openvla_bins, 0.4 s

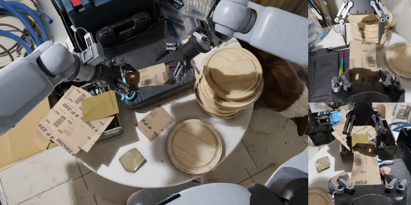R 19 -96 875, -62 40 68, -24 -92 32, 89. L -56 -73 881, 65 9 76, 25 92 -32, 72. Camera 1021, 0 -33 -94

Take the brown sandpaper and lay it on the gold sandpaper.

133 129 119 116 142 145 229 95 141 134 128 128 129 86
